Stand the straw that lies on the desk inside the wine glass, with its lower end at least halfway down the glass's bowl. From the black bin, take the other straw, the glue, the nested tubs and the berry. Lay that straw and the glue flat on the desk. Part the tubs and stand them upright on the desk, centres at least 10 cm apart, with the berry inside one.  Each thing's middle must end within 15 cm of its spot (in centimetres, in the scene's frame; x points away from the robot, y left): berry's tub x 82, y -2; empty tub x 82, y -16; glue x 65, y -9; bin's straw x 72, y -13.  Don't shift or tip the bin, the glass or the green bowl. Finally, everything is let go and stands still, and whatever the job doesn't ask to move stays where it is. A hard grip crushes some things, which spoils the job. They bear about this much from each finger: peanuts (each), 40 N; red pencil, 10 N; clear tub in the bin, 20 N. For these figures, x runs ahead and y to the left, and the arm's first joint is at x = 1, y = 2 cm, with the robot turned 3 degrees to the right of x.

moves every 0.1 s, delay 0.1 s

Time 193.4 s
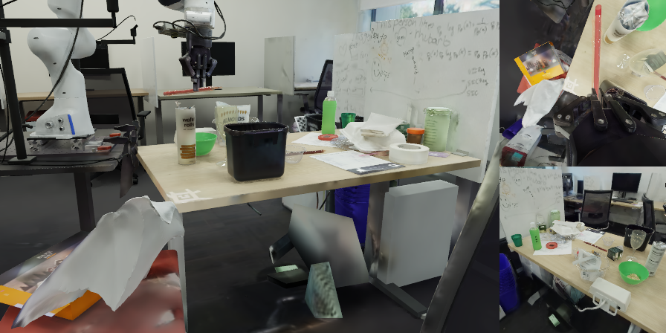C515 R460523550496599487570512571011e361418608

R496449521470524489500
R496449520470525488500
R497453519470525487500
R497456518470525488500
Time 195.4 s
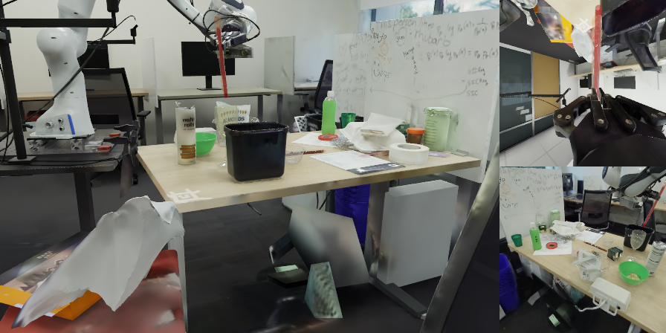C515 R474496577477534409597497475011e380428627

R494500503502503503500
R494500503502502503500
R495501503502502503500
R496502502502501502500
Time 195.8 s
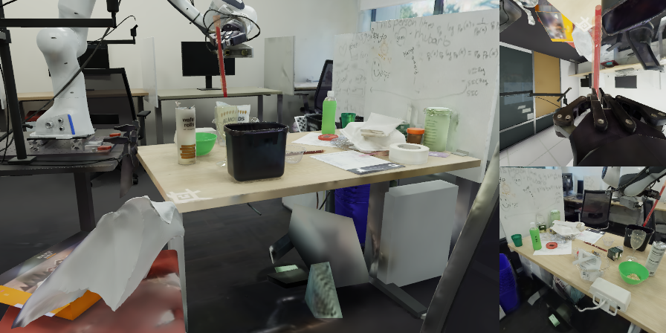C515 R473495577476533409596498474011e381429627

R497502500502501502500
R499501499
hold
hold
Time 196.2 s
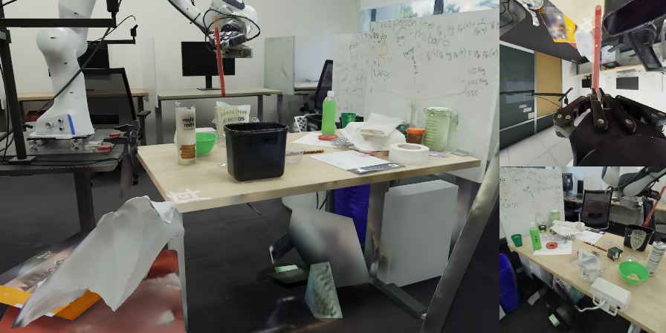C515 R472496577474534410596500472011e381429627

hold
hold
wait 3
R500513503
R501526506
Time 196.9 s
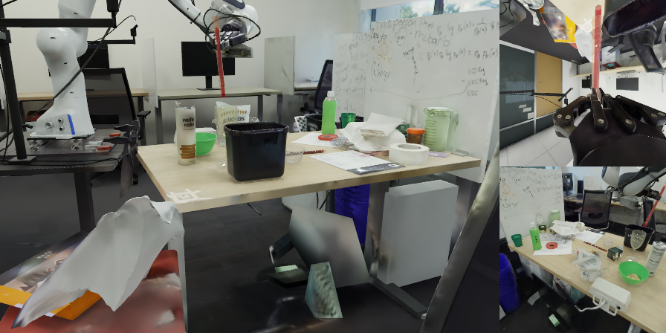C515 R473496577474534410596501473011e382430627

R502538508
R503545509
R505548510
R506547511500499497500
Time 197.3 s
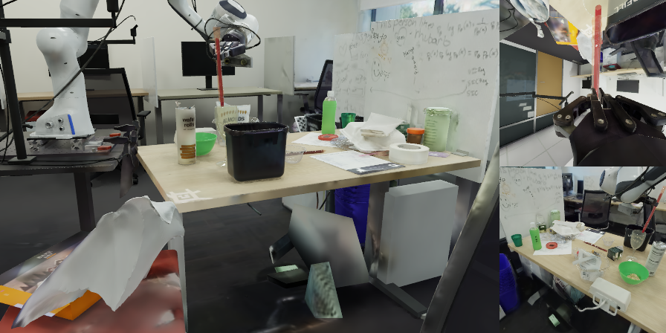C515 R472507580473534410596503472011e385433627

R506544510500499496500
R506538509500499496500
R506531508500500496500
R506521505500500496500
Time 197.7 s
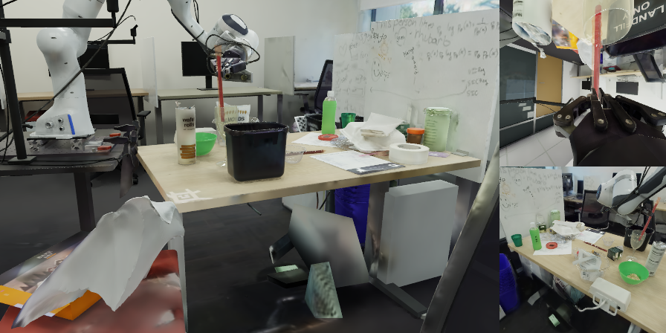C515 R473519582473534410596504472011e390437628

R506517505500500496500
R506515504500499496500
R506515504500499496500
R505514504500499496500
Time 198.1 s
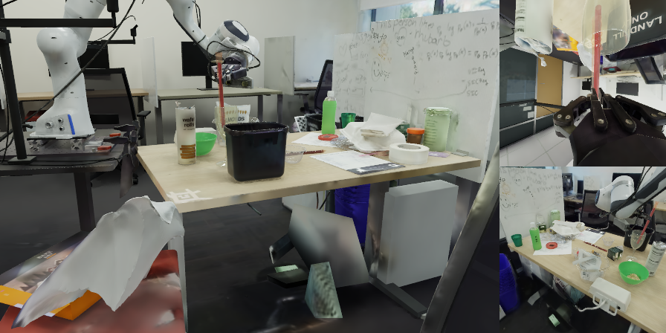C515 R473524583473534410596504472011e392440629

R505513504500499496500
R505513504500500496500
R504513504500500496500
R504513504500500496500
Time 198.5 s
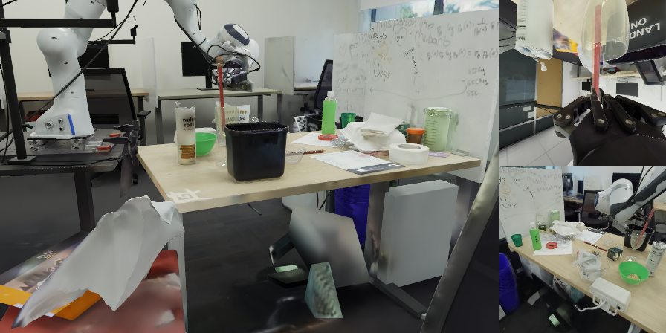C515 R473527584473534410596504472011e393441629

R504510503500499496500
R504507502500499496500
R504504502500499496500
R504503501500499496500
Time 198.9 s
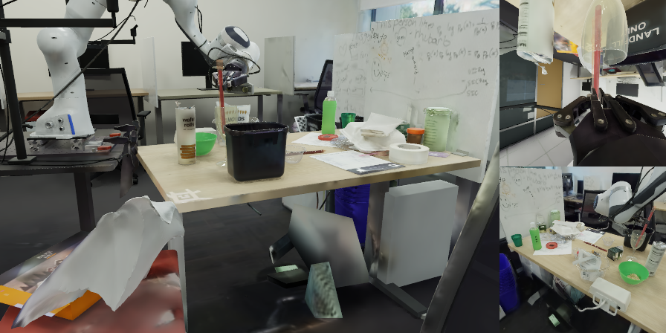C515 R473528584473534410596504472011e394442629

R504503501500499496500
R504503501500499496500
R503502501499500497500
hold
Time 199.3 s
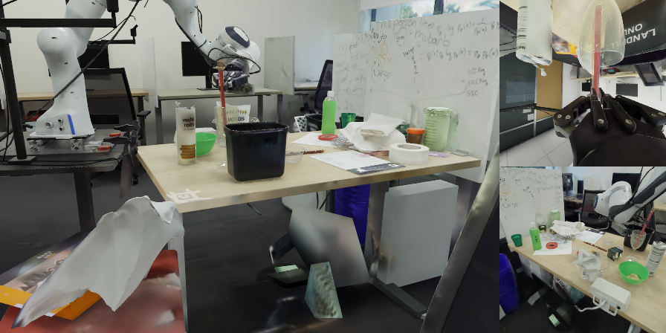C515 R474529585474535410596501473011e394442629

hold
hold
hold
hold
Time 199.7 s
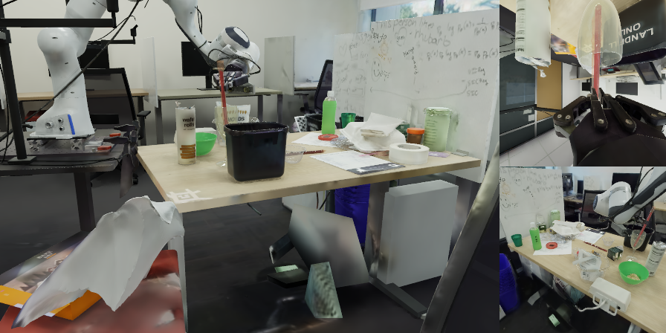C515 R475529585474534410596500473011e394442630

hold
hold
hold
R500500500500500500520
R500500500500500500520
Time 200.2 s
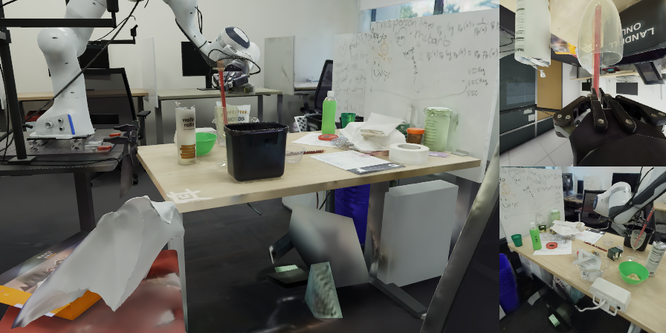C515 R474529585474534410596500472013e394442630

R500500500500500500517
R500500500500500500507
hold
hold
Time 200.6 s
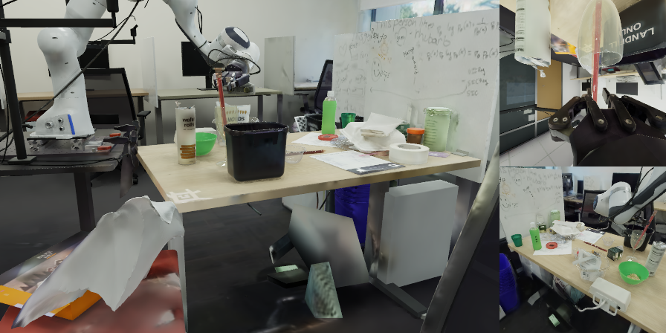C515 R474529585474534410596500472031e394442630

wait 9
R504495512
R507490525
R510485535503500499500
R509481538505500499500
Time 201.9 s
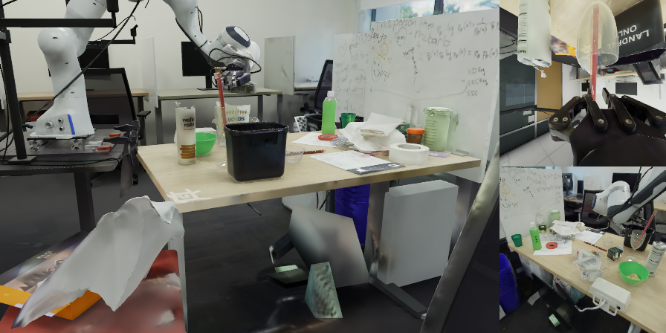C515 R476528589475536410596499473030e394442631

R506484528504500500500
R504481523510501500500
R503478521516501499500
R503472523521500497500
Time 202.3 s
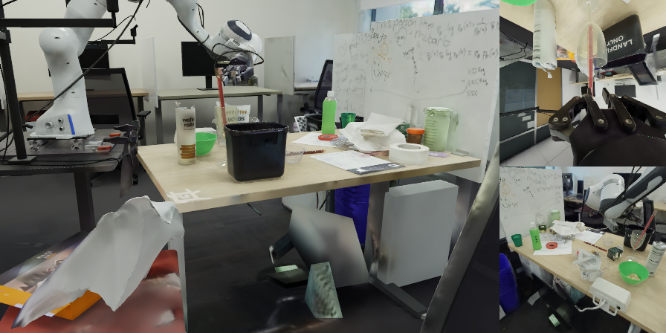C515 R479525599476543413596498472030e392441633

R505468525524499495500
R502473517518498497500
R499482508511498499500
R496492502506498501500
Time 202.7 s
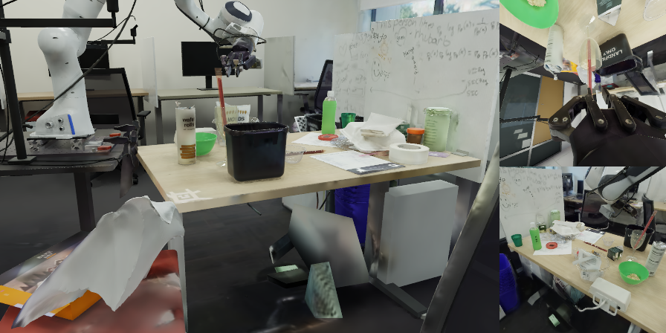C515 R481517605478560423596498471030e389437631

R495500500503498502500
R495501499502498502500
R495501499502498502500
R496500498
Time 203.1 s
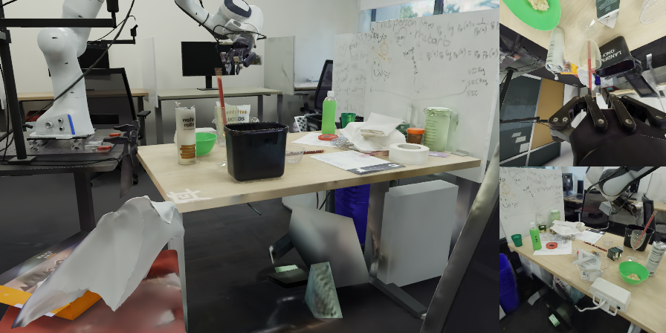C515 R481518606478562424596499472030e388435631

R496498498
R497496499
R497496500
R498496501
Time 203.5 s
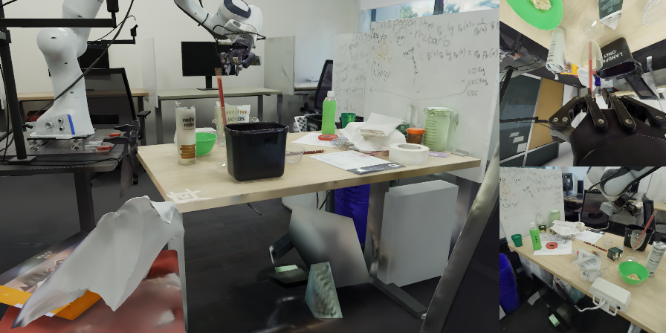C515 R481517605478562425596500472030e387435630

R499498500
hold
hold
hold
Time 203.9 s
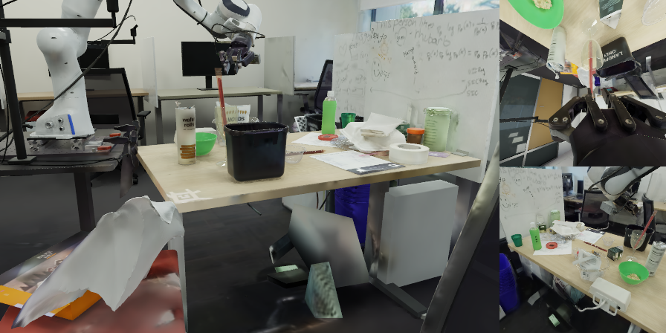C515 R480517605479562425596500473030e386434630

hold
hold
hold
hold
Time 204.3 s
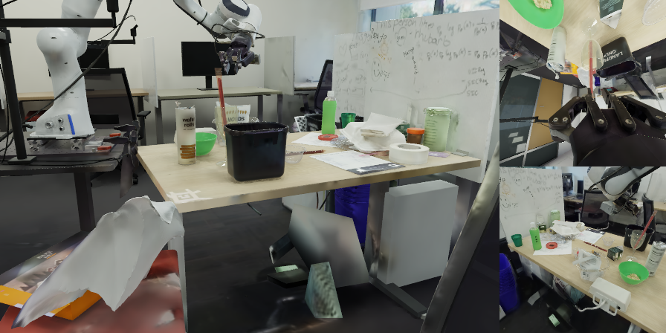C515 R480517605479562425596500473030e386434630

hold
hold
hold
hold
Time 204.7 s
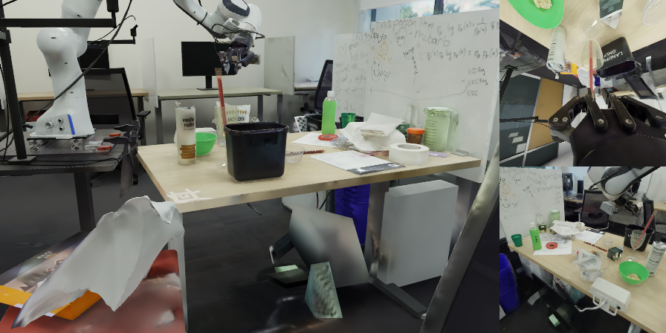C515 R480517605479562425596500473030e386434630

hold
hold
hold
hold
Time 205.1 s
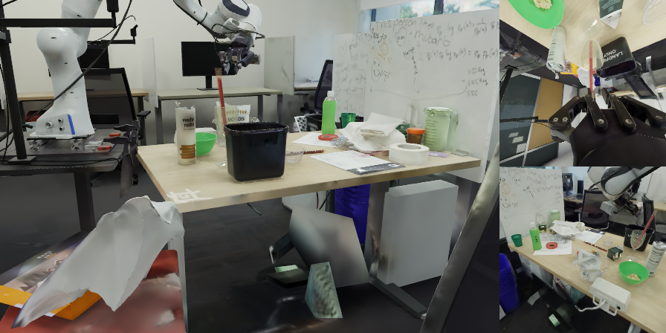C515 R480517605479562425596500473030e386434630

done
